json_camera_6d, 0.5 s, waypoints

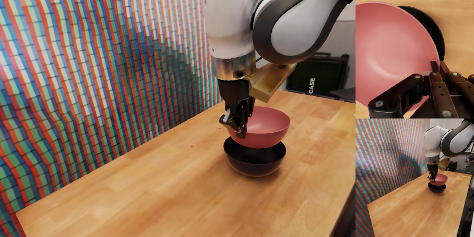R 159 35 593, 24 80 56, -63 56 -53, 3. Camera 450, -9 -90 -43
{"arm": {"position": [0.159, 0.035, 0.593], "rotation": [0.739, 0.224, -0.635, -0.631, 0.562, -0.535], "gripper": 0.003}}

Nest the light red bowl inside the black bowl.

{"arm": {"position": [0.157, 0.081, 0.609], "rotation": [0.744, 0.230, -0.627, -0.628, 0.559, -0.540], "gripper": 0.000}}
